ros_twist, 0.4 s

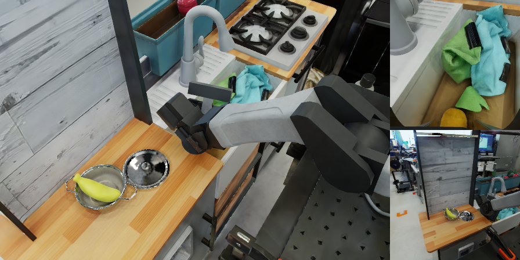R 584 -125 -61, 32 -77 -56, -93 -37 -3, 57. Camera 299 310 603, 37 -50 -78, -80 -60 0

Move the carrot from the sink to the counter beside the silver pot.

twist: {linear: {x: -0.002, y: 0.001, z: -0.001}, angular: {x: -0.01, y: 0.01, z: 0.00}}
gripper: {position: 0.057}
